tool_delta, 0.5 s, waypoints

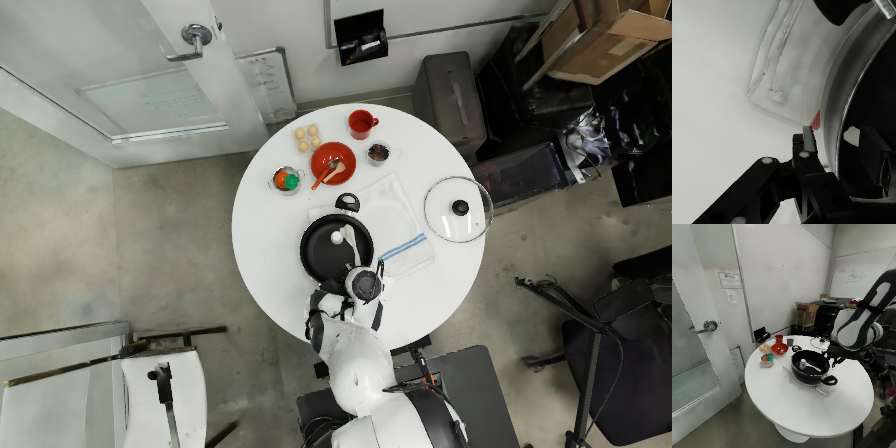R 59 1180 19, -2 100 4, -55 -4 83, 35. Camera 1287, -1 99 17, 100 1 0

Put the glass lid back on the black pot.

R443502436500501479539
